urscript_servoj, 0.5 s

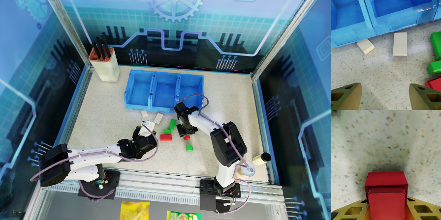R joints 34 109 69 -51 1 13, 272 -124 17, -2 -2 -100, 36 -93 1, 31. L joints -63 76 38 -15 -43 -31, 238 87 116, 81 -8 -58, -21 -96 -17, 47. Camera -84 -30 980, 46 3 -89, 9 -100 1
servoj([0.5932, 1.9094, 1.2113, -0.8910, 0.0121, 0.2262]) # right
rq_move(174) # right
servoj([-1.1040, 1.3267, 0.6607, -0.2554, -0.7534, -0.5446]) # left
rq_move(130) # left

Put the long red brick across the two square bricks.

servoj([0.2684, 1.6580, 1.2684, -1.1931, 0.0155, 0.1385]) # right
rq_move(255) # right
servoj([-0.9893, 1.8235, 1.1775, -0.4977, -0.4328, -0.6672]) # left
rq_move(128) # left
